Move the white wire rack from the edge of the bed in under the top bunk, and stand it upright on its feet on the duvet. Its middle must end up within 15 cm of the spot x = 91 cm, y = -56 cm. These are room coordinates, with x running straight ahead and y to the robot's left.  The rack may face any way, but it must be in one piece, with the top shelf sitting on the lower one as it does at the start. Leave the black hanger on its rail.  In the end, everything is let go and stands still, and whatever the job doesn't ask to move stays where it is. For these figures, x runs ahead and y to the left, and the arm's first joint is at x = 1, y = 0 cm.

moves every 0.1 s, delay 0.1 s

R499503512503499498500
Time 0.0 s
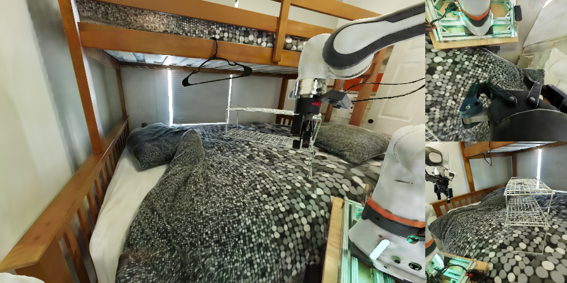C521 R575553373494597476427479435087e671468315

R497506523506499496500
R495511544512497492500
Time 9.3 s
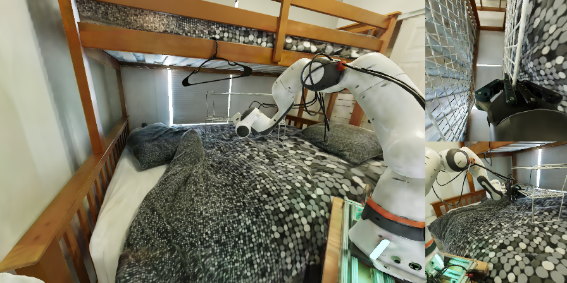C521 R559565547520504598500600496006e601494404

R468527546498489499493
R475529537498491499493
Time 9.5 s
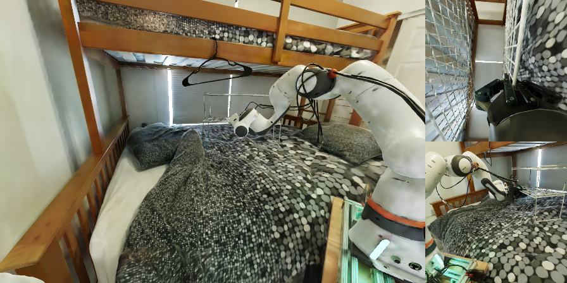C521 R555567552516504599500600496006e600499407

R480530530499492499493
R485529522499494499493
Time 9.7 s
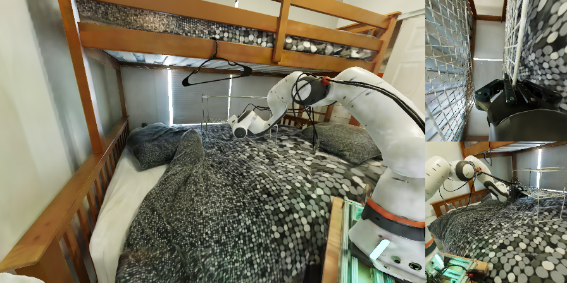C521 R551572557513504599500600495006e599507410

R490528516499495499493
R492526512499495499493
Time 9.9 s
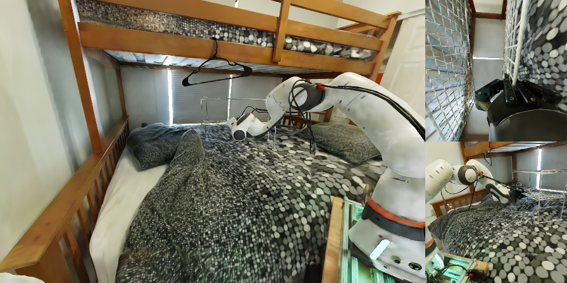C521 R550576559512504599500600496006e598512412

R493524509499495499493
R494521508499495499493
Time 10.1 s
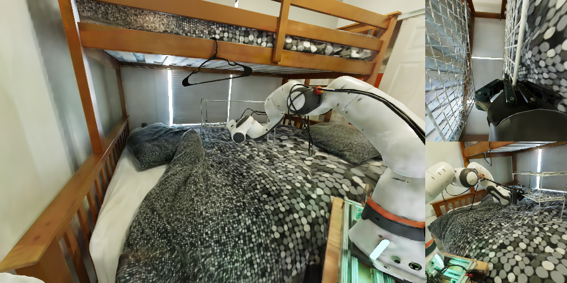C521 R550579560511504599501600496006e598515413

R495519507499496500493
R496516507499496500493
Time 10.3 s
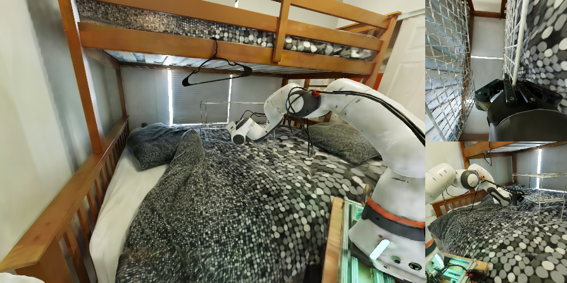C521 R549583560511504599502600495006e598518413

R496514506499496501493
R496513505499496501493
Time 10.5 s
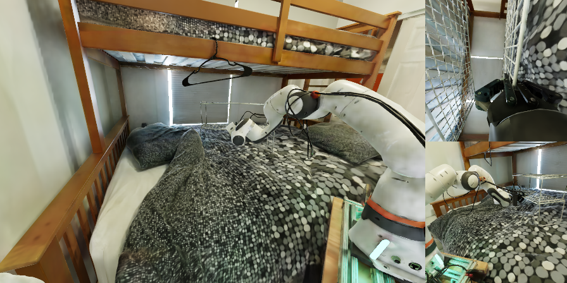C521 R549584560511504599502600496006e598519414

R497513505498496501493
R497513504498496501493
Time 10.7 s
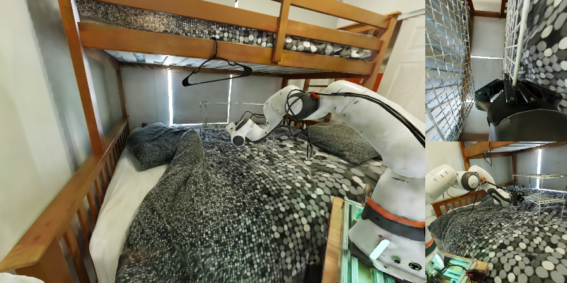C521 R549584561511504599502600496006e598519414

R497513504498496501493
R497513504498496500493
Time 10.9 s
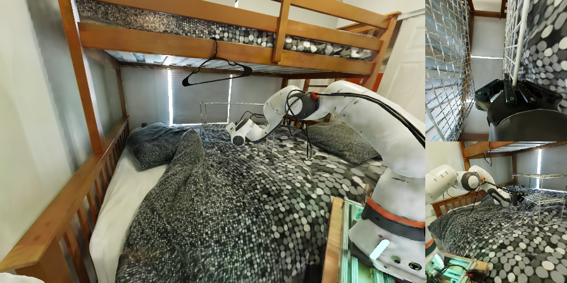C521 R549584561511504599502600496006e598520414

R497513503498496500493
R497512503498497501493
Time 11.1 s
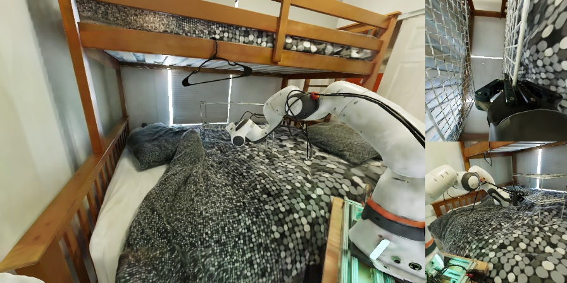C521 R549584561510503599502600497006e598520414

R498512501497497501493
R498512500497498501493
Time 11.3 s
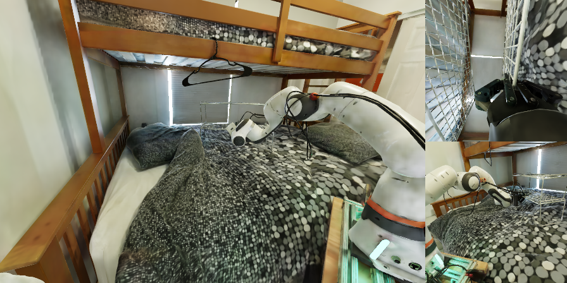C521 R549584562509503600502600497006e598521414

R497512498497498500493
R497512497
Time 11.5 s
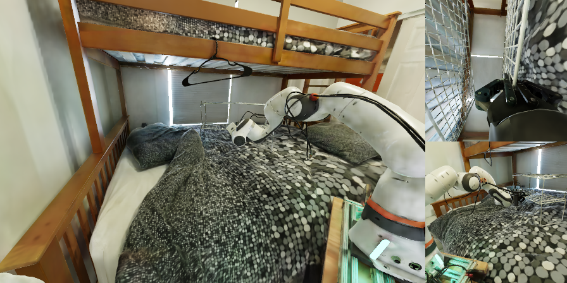C521 R549584563508503600501600497006e598521414

R496511496
R496511495
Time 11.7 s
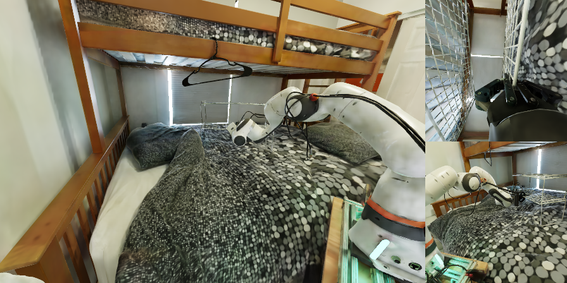C521 R549584563508503600501600496006e598521415

R496511495
R496509495498499500514
R496508495498499500507
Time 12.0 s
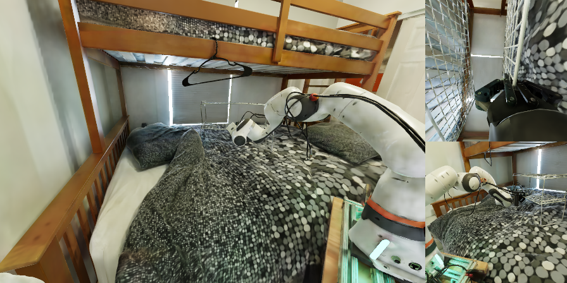C521 R549584563508503600501600496006e598521415

R496507495498499500516
R500505496498501500508
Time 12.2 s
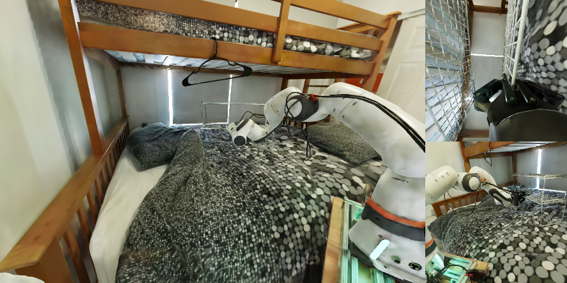C521 R548584563507504600502600496014e598522415

R504504497498501500524
R506503497498502500515
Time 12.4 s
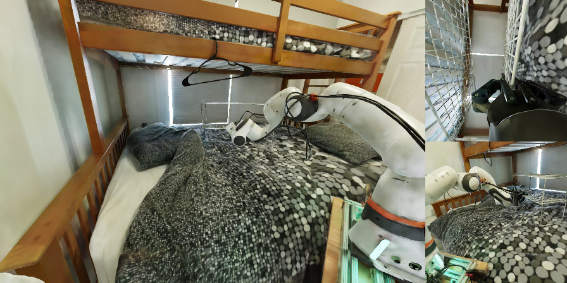C521 R546584562506503600502600497023e598522414

R507503498498502500537
R507502497498502500528
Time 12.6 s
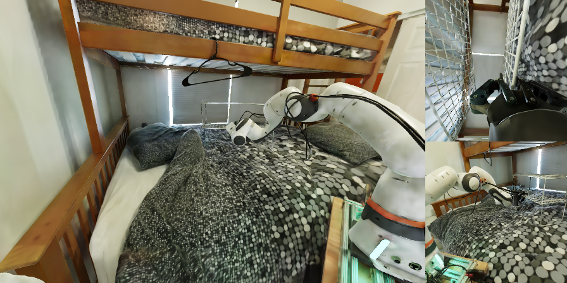C521 R546583562506503600501600497033e598522414

R507503488497502500540
R506503478497502500538
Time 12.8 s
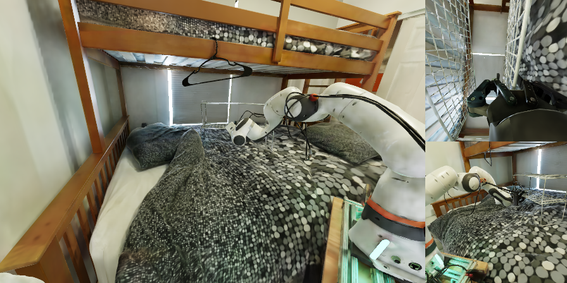C521 R546583563506503600501600497049e598522414

R506502462497502500530
R507500448498502500521
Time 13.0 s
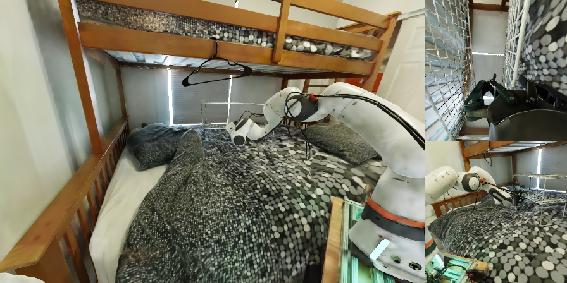C521 R545583561505504600501600496071e597521414

R510494435498503499512
R513490426498503499500
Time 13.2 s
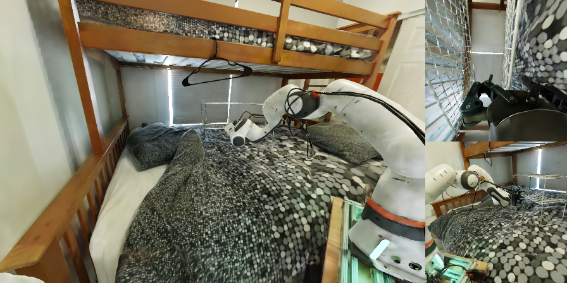C521 R543584556504504600500600496086e596517412

R517487426498504498500
R522486429498504498500
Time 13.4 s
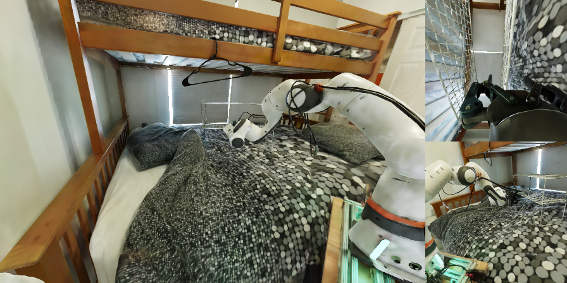C521 R540583549504504600500600496087e595510409

R526487438498505498500
R528489447498505498500
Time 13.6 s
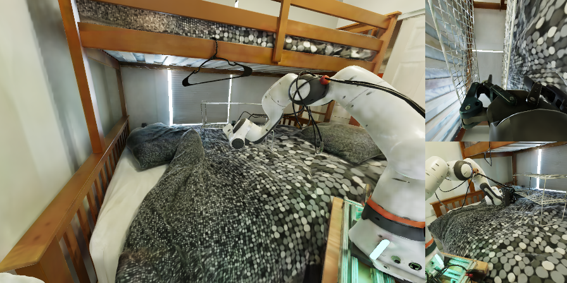C521 R539582543503504600500600496087e594505406

R529492460498505499500
R528496471499505499500
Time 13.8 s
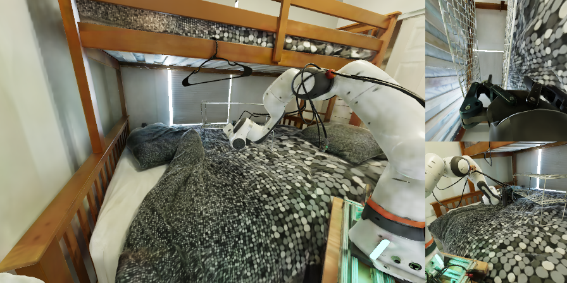C521 R539580536503504600500600496087e594499403

R527498478499506499500
R525499482499506498500
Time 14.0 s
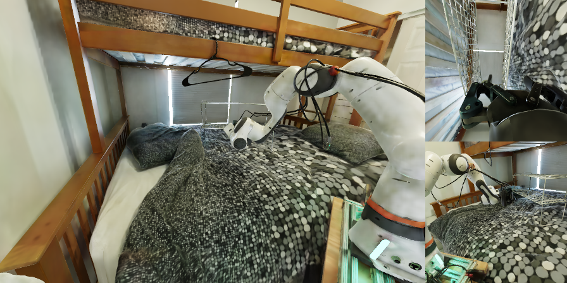C521 R540579534503505600500600495087e594496402

R523500483499505498500
R522499484499505499500
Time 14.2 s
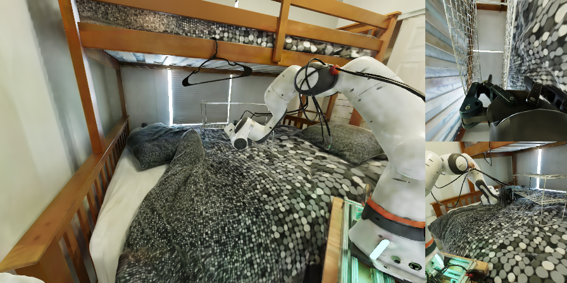C521 R540579533503504600500600496087e595496402

R519502484499504498500
R515507485498503498500
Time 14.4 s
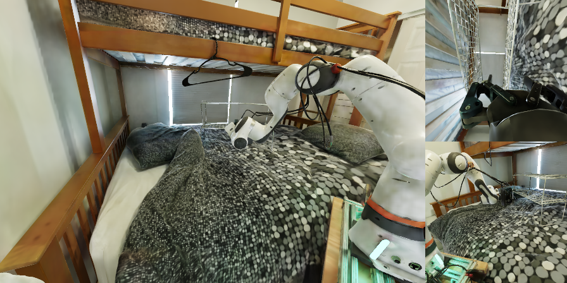C521 R542576533506503600500600497087e595494401

R511512487497502498500
R507514491497501498500
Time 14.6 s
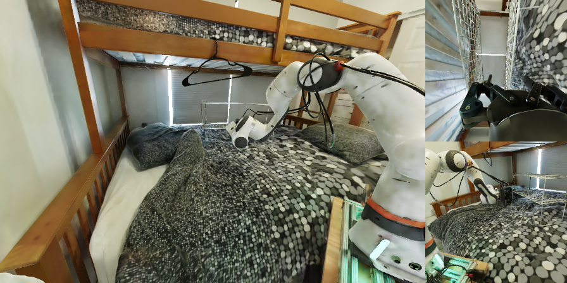C521 R544576531507504600500600496087e595492400

R503511495
R500506499
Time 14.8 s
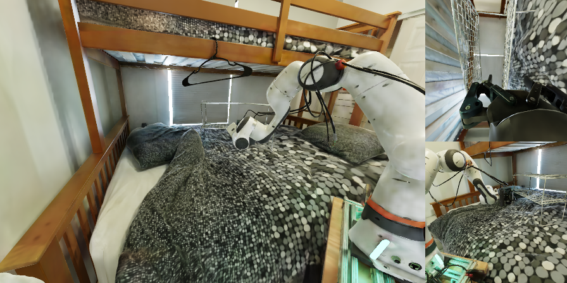C521 R546578529508505600500600495087e596492399

R498502502
R498500503
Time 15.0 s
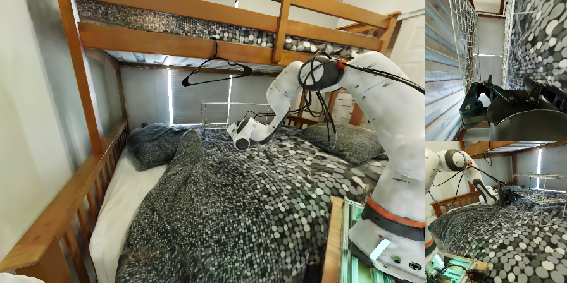C521 R546579529508506600501600494087e596492399

R498500503
R498500503
R498500503
R498500503
R498500503
R498500502
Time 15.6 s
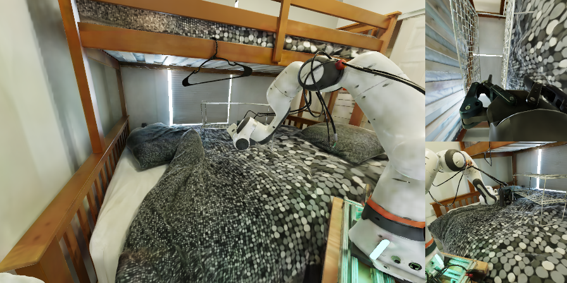C521 R546579529508506600501600494087e596492399

R498501502
R499502501
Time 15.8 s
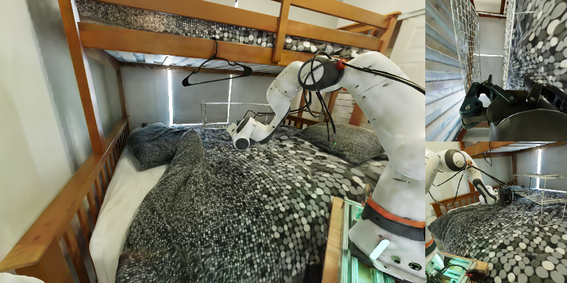C521 R546578529508505600501600495087e596492399

R499503501
R499503501
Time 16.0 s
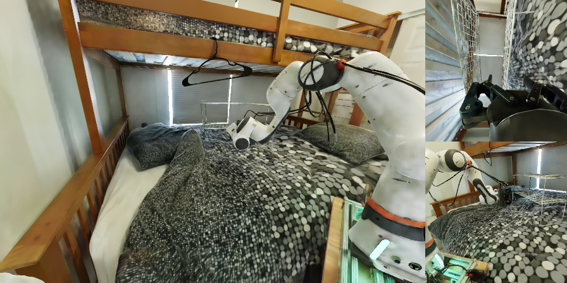C521 R546578529508505600501600495087e596492399

R499503501
R499503501
R499502501
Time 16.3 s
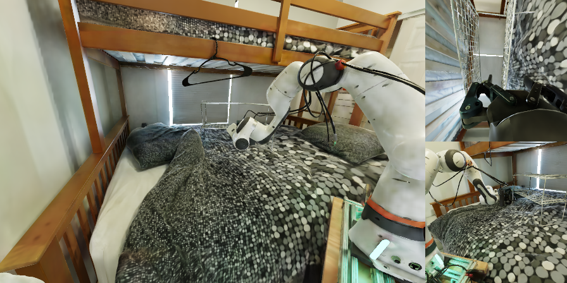C521 R546578529508505600501600495087e595492399

hold
hold
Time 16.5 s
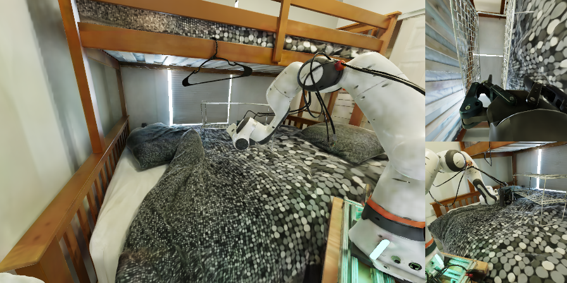C521 R546578529508505600501600495087e595492400

hold
hold
